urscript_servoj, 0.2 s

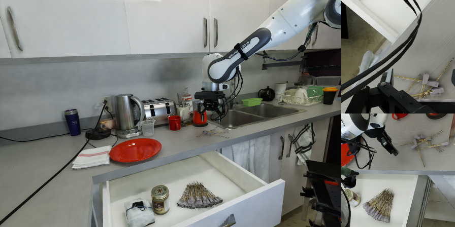R joints -3 19 -9 -105 1 126 75, 628 -126 110, 1 -3 -100, 100 7 1, 84. Camera 368 707 383, 51 -83 -24, -86 -51 -7
servoj([-0.0521, 0.3360, -0.1493, -1.8407, 0.0223, 2.2008, 1.3059])
rq_move(16)

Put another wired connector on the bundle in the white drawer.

servoj([-0.1261, 0.4662, -0.1719, -1.6314, 0.0788, 2.0992, 1.2986])
rq_move(0)
